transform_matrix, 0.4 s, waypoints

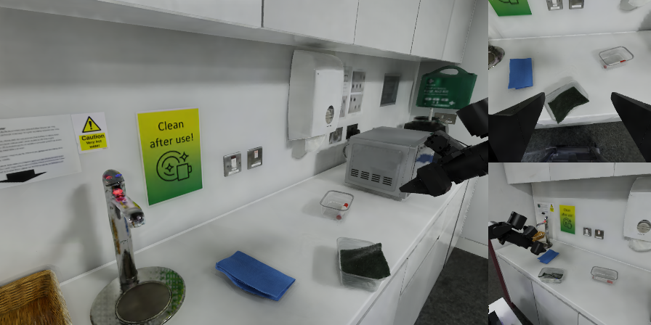R 350 -1 292, 77 0 -64, 0 -100 0, 86. Camera 150 669 527, 74 -59 -31, -62 -78 1
matrix: 0.635 -0.004 0.772 0.350 -0.004 -1.000 -0.002 -0.001 0.772 -0.002 -0.635 0.292; gripper: 0.086

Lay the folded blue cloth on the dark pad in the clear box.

matrix: 0.623 0.091 0.777 0.359 0.128 -0.992 0.014 0.017 0.772 0.090 -0.629 0.279; gripper: 0.079
